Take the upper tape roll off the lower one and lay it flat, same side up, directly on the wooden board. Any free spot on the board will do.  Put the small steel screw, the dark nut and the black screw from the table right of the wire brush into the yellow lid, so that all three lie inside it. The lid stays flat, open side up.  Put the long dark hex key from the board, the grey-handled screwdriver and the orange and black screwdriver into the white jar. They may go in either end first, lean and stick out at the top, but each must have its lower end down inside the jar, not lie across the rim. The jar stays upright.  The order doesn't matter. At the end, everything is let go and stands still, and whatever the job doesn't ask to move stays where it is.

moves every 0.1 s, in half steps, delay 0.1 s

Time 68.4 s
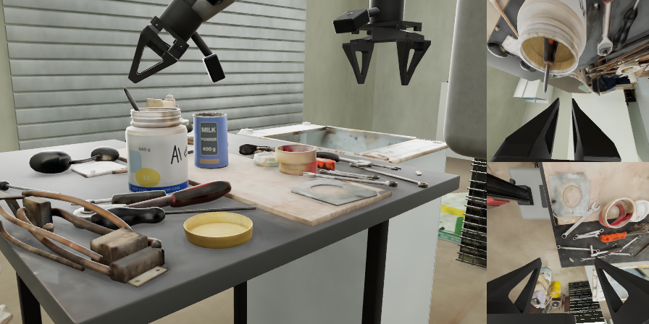C513 R560508438500600499443501582089e635419427 L453505422437578495518508402020e480412358

L462532453515502465500
L468534464516504463500
L468534466518506464500
L469538469517506466500
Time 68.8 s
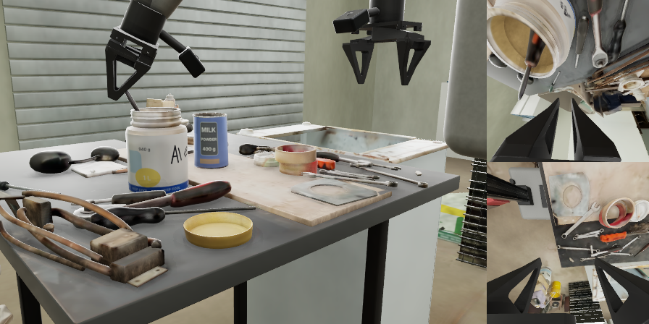C513 R560508438500600499443501582089e635419427 L448512415459591507515514402020e473413342

L468542471515504465500
L471544479515506465500
L474546481515506465500
L478550483515506465500
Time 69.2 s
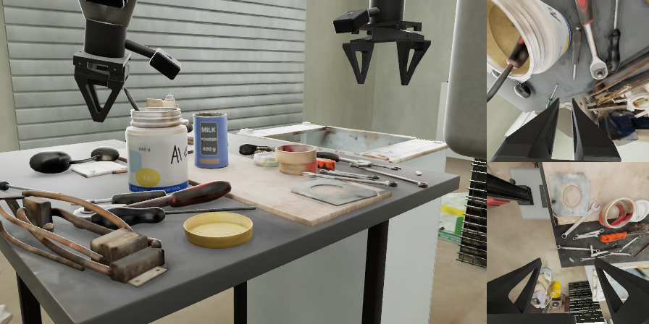C513 R560508438500600499443501582089e635419427 L443520410484597518512520403020e470417334

L478552486515508465500
L481554489515510465500
L483554493513510468500
L497538501509506480500
